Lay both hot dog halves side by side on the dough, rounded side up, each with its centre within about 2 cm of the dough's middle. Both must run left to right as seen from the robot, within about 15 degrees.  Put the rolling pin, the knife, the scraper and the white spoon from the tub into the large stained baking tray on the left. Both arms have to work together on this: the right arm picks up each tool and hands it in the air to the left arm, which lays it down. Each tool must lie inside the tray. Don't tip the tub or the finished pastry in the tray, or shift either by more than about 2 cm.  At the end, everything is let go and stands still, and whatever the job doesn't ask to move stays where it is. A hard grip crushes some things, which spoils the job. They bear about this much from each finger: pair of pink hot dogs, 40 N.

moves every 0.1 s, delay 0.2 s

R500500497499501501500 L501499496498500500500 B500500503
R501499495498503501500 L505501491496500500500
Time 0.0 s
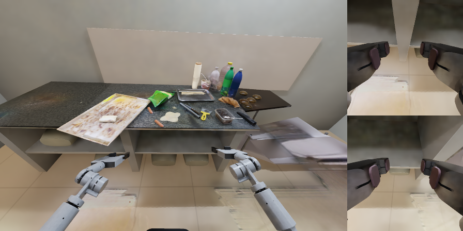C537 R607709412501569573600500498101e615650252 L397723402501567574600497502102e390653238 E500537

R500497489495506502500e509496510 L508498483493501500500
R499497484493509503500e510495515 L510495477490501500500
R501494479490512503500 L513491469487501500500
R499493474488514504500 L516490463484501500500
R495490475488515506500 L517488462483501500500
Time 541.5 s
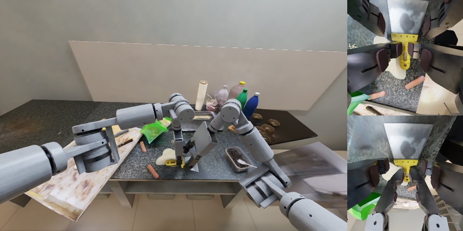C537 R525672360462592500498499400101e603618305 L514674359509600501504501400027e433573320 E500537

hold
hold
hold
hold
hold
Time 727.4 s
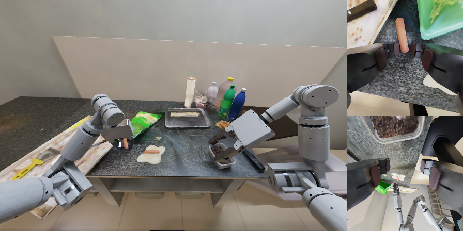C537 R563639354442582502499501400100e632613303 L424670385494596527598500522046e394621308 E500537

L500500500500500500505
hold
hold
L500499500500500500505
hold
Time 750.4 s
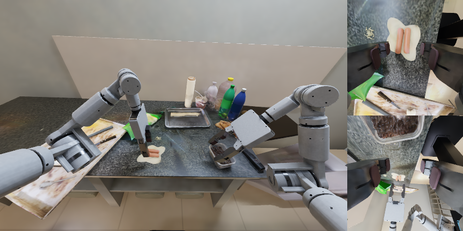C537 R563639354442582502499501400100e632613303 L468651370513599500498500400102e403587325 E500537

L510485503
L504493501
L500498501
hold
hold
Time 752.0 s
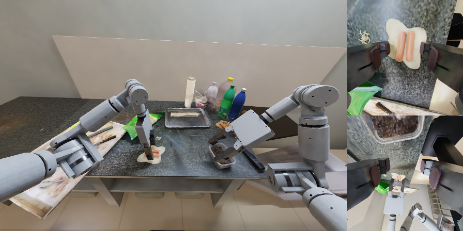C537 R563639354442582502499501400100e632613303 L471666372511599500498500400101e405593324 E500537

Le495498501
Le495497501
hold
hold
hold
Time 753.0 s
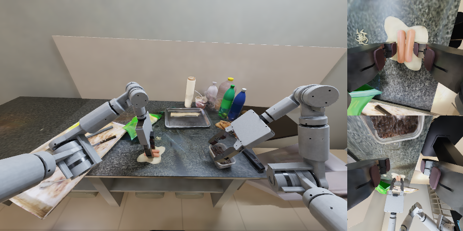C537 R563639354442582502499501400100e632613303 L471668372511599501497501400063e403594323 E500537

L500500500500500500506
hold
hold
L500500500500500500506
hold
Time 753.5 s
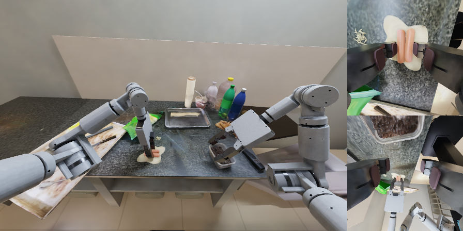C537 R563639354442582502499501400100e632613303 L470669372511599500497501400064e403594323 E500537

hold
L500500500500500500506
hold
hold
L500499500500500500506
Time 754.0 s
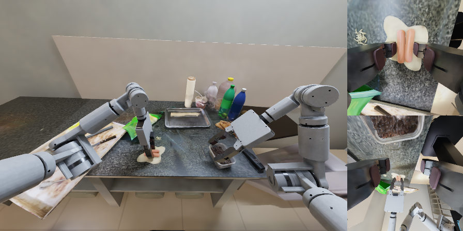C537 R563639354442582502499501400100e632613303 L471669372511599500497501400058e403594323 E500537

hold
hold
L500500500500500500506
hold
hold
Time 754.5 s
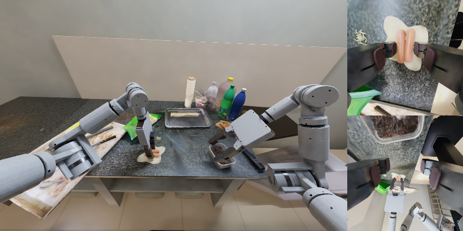C537 R563639354442582502499501400100e632613303 L471669372511599500497501400062e403594323 E500537

L500500500500500500507
hold
hold
L500499500500500500506
hold
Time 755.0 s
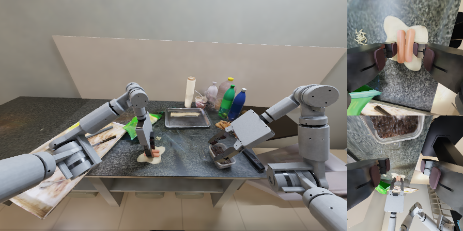C537 R563639354442582502499501400100e632613303 L471669372511599500497501400064e403594323 E500537

hold
L499500500500500500506
hold
hold
L500500500500500500506
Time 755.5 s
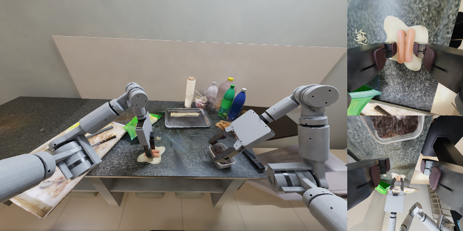C537 R563639354442582502499501400100e632613303 L470669372511599500497501400058e403594323 E500537

hold
hold
L500499500500500500505
hold
hold
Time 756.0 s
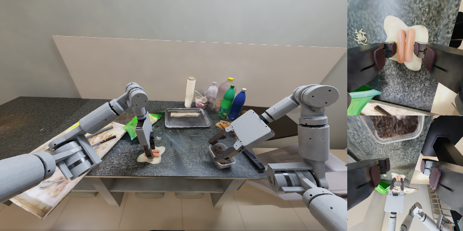C537 R563639354442582502499501400100e632613303 L470669372511599500497501400059e403594323 E500537

hold
hold
hold
hold
hold
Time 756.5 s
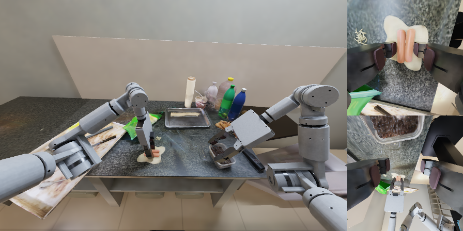C537 R563639354442582502499501400101e632613303 L470669372511599500497501400064e403594323 E500537

hold
hold
hold
hold
hold
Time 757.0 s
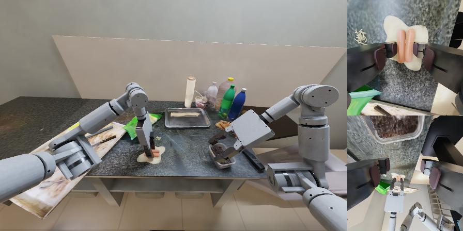C537 R563639354442582502499501400101e632613303 L470669372511599500497501400063e403594323 E500537

hold
hold
hold
hold
L500500500500500500506
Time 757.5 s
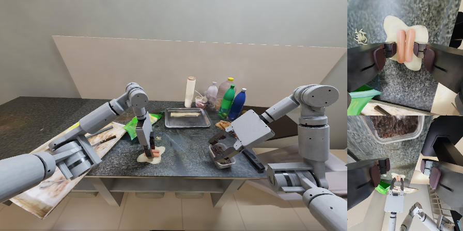C537 R563639354442582502499501400101e632613303 L470669372511599500497501400058e403594323 E500537

hold
hold
L500500500500500500506
hold
hold
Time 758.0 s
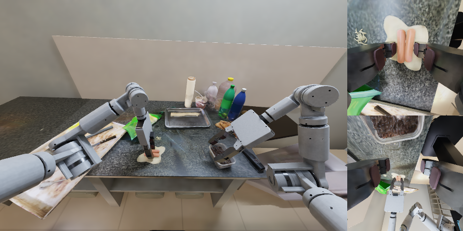C537 R563639354442582502499501400101e632613303 L470669372511599500497501400061e403594323 E500537

L500500500500500500506
hold
hold
L500499500500500500507
hold
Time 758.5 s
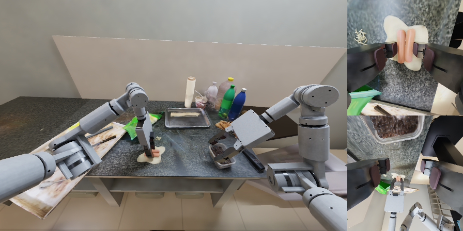C537 R563639354442582502499501400101e632613303 L470669372511599500497501400063e403594323 E500537

hold
L500500500500500500506
hold
hold
L500499500500500500505
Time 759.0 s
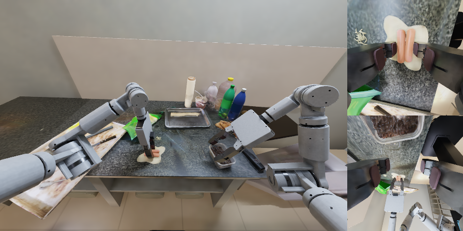C537 R563639354442582502499501400101e632613303 L470669372511599500497501400059e403594323 E500537

hold
hold
L500500500500500500506
hold
hold
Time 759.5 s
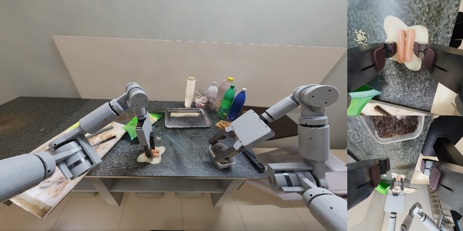C537 R563639354442582502499501400101e632613303 L470669372511599500497501400061e403594323 E500537

L500499500500500500506
hold
hold
L500500500500500500507
L501496500500500500539
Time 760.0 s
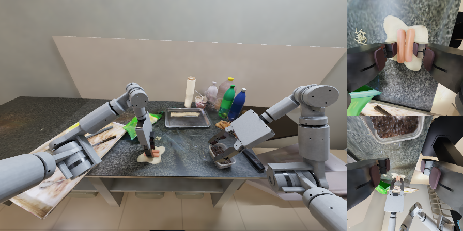C537 R563639354442582502499501400101e632613303 L470669372511599500497501400064e403594323 E500537

L501491500500500500540
L503481500500500499514
L504473500500500498500
L506462501500500497500
L506456501500500497500
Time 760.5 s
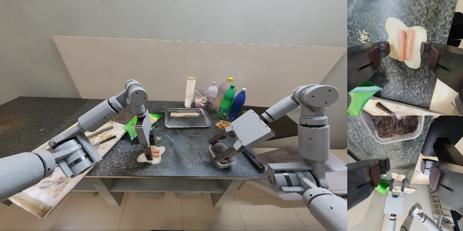C537 R563639354442582502499501400101e632613303 L471662372512599500497501400100e404590324 E500537

L506459501500500497500
L505466501
L504477501500499499500
L503485501
L501493500
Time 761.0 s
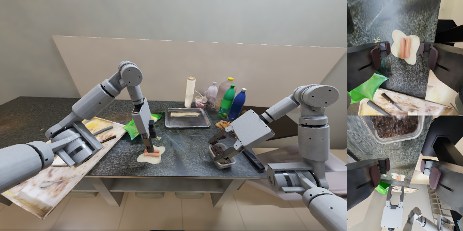C537 R563639354442582502499501400101e632613303 L473644373516599500498501400101e405581327 E500537

hold
hold
hold
hold
hold
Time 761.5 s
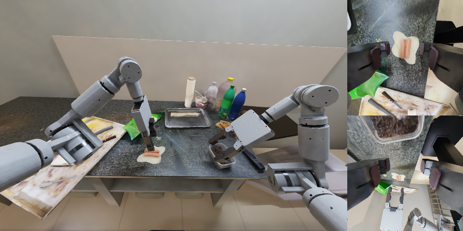C537 R563639354442582502499501400101e632613303 L474643372516599500498500400101e406579327 E500537

hold
hold
hold
hold
hold
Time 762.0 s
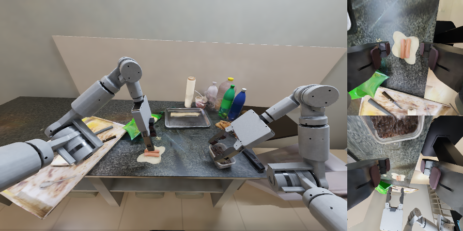C537 R563639354442582502499501400101e632613303 L474643372516599500498500400101e406579327 E500537

hold
hold
hold
hold
hold
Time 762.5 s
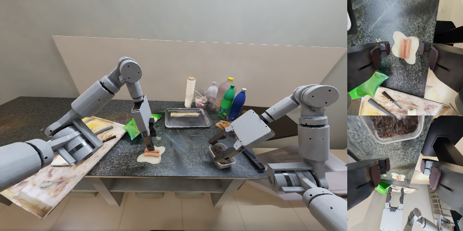C537 R563639354442582502499501400101e632613303 L474643372516599500498500400101e406579327 E500537

done
